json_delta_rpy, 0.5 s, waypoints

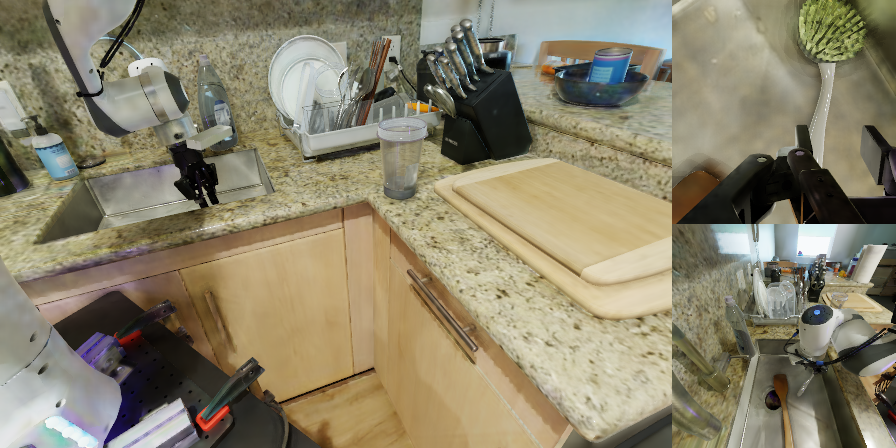R 459 297 113, 0 -22 -98, -94 -34 7, 39. Camera 44 -436 522, 66 51 -55, 57 -82 -7

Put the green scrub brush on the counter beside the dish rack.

{"arm": {"position": {"x": -8.7, "y": 4.6, "z": -98.9}, "rotation": {"roll": 3.1, "pitch": 3.0, "yaw": -7.7}, "grip": 0.43}}
